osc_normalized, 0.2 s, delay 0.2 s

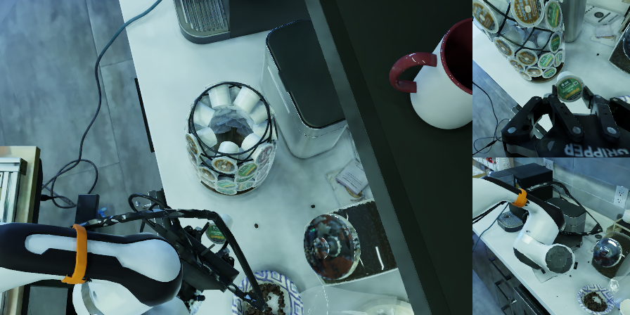R 587 32 171, 33 64 -69, 80 -58 -15, 47. Camera 628 -86 1157, 0 27 -96, 100 0 0

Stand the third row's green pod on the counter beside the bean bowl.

[0.028, -0.048, -0.076, -0.163, 0.134, -0.102, 0.16]
